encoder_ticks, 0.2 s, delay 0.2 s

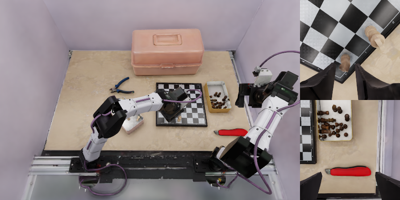R joints -39 70 74 -65 -21 -33, 233 -433 225, 57 0 -82, 0 -100 0, 89. L joints -59 122 96 -44 -2 -3, 238 -87 52, 20 -28 -94, -82 -57 -1, 33. Camera -162 13 956, 49 0 -87, -1 -100 0
1604,2844,2895,1307,1806,1668,89,1373,3431,3139,1549,2020,2012,33

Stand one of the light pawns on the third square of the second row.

1604,2844,2895,1307,1806,1668,89,1371,3417,3215,1459,2019,2011,33
